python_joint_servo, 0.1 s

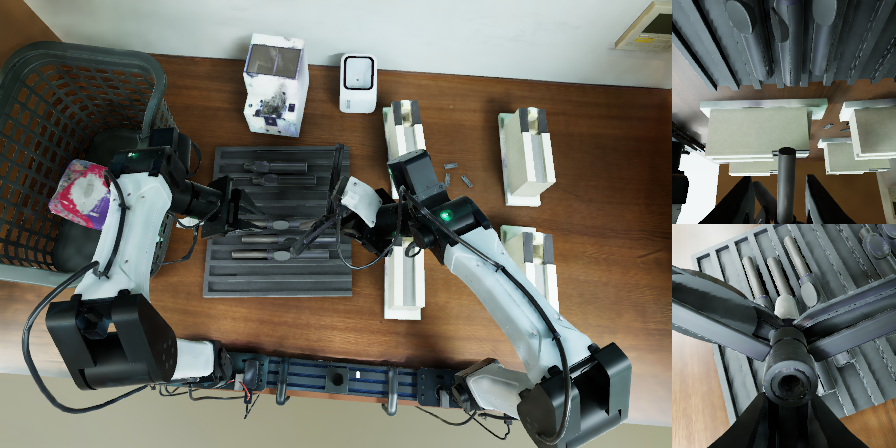R joints 28 86 67 -41 -35 -31, 268 14 193, 6 70 -71, 95 -27 -18, 19. L joints 9 91 72 -76 42 -81, 273 180 180, 4 -67 -74, 100 4 2, 24. Camera 51 20 897, 30 2 -95, 7 -100 1
right.servo_j([0.497, 1.509, 1.167, -0.719, -0.615, -0.535])
right.gripper.move(0.019)
left.servo_j([0.157, 1.594, 1.258, -1.326, 0.727, -1.409])
left.gripper.move(0.024)

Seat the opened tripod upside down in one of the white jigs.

right.servo_j([0.401, 1.468, 1.220, -0.787, -0.575, -0.527])
right.gripper.move(0.000)
left.servo_j([0.131, 1.545, 1.209, -1.294, 0.640, -1.466])
